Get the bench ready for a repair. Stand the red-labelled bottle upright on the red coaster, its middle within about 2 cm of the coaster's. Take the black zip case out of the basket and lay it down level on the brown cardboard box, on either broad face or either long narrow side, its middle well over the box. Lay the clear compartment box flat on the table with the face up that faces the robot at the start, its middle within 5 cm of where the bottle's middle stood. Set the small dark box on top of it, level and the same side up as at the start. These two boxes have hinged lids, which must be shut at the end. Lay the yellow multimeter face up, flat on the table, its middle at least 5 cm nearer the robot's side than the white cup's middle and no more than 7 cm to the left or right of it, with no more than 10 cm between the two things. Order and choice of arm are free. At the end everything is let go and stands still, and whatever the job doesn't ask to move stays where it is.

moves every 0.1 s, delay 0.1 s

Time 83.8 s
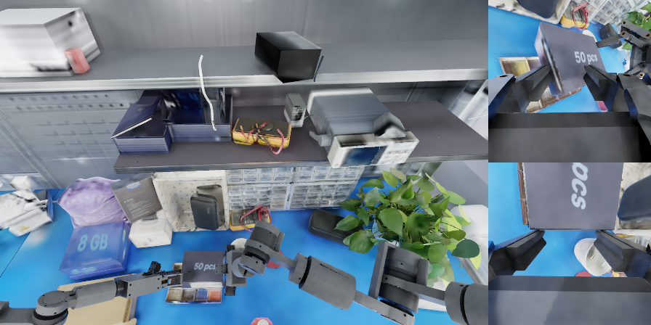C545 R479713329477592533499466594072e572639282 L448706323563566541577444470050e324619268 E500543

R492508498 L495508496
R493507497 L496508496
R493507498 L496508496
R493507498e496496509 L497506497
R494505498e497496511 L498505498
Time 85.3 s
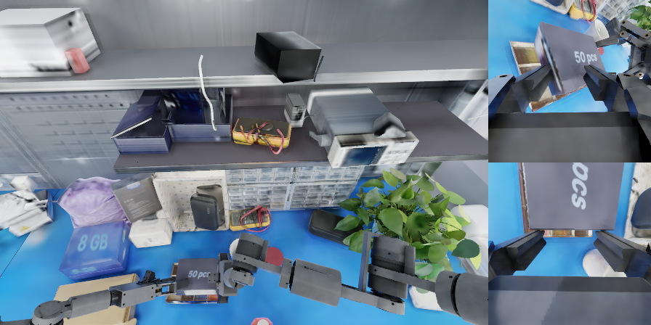C545 R473723326477591533498465594072e568636286 L442715320563566541577444470050e324621257 E500543

R497502499 L499502499
R497502500 L499502499
R496502500e497497505 L500502499
R496502499e497497504 L499502499
R496502500 L499502498
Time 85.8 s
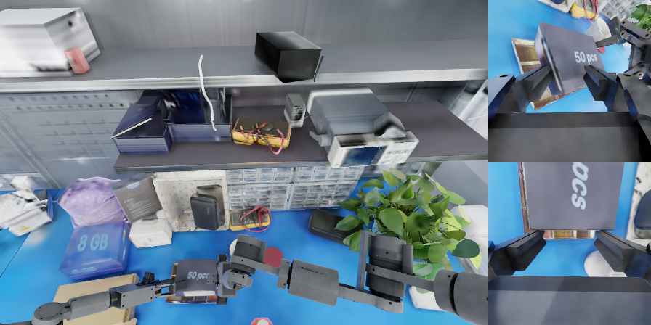C545 R473724326477591533498465594072e567635287 L441716319563566541577444470050e325622255 E500543

R497502499 L500502499
R497501499 L500502499
R498501500
hold
R498499500
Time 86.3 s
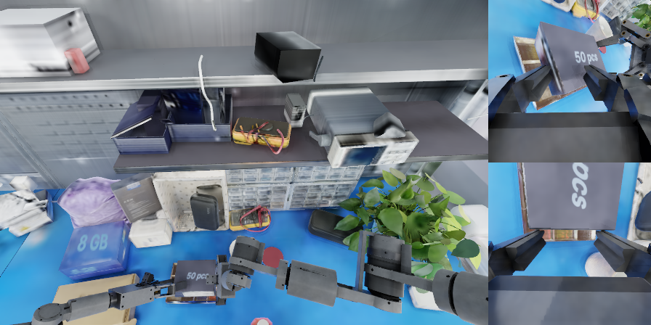C545 R472725326477591533498465594073e567635287 L440717319563566541577444470050e325622253 E500543

R498499500
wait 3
R503501500 L496502501
R507502500 L492506503
R506501501 L494505503
R509500501 L492501500
R513499500 L487499499
R512500500 L489500499
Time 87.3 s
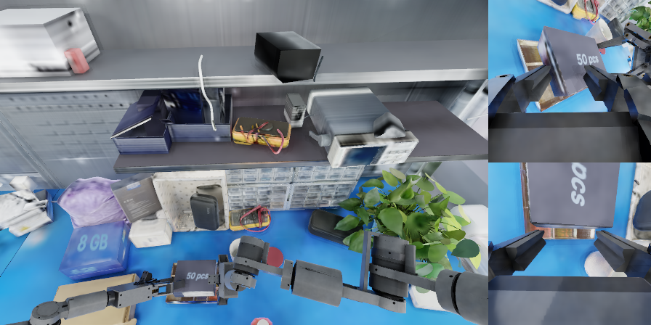C545 R473724325475591533498465594073e570636287 L438717320565564541576443469050e325622251 E500543

R506495501 L495494499
R502489501 L498488500
R501486501 L497486500
R502486501 L497486501
R502487501 L498488501
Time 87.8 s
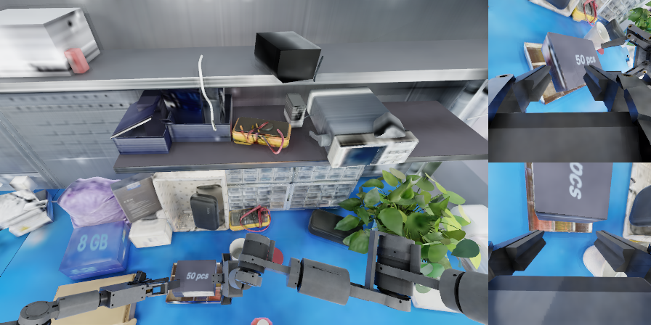C545 R476719325475591533498465594073e573637288 L436713319565565540576443469050e321618252 E500543

R502487501 L498487501
R502487501 L498487500
R501487501 L498487501
R501490501 L498489501
R501495501 L498495501
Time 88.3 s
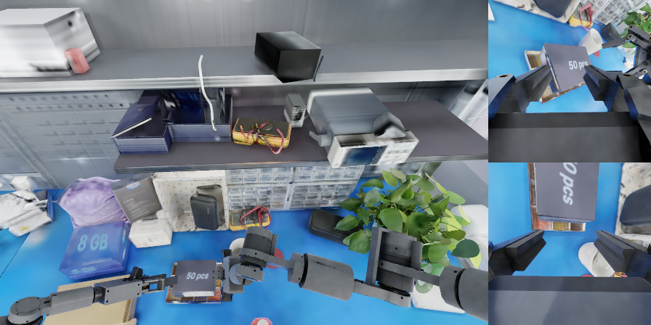C545 R477712325475591533498465594073e574637290 L435706319565565540576443469050e317614256 E500543

Re500498505
hold
hold
hold
hold
